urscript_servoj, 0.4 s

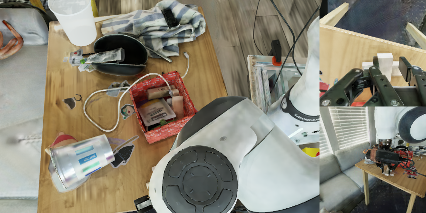R joints 18 -4 22 -129 -8 124 109, 403 308 41, 7 -10 -99, 89 45 2, 37. Camera 414 391 625, 3 -45 -89, -100 -6 0
servoj([0.3115, -0.0637, 0.3908, -2.2521, -0.1468, 2.1651, 1.9072])
rq_move(147)

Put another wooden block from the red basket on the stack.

servoj([0.2889, -0.2682, 0.2875, -2.2528, 0.0851, 2.0040, 1.6705])
rq_move(149)
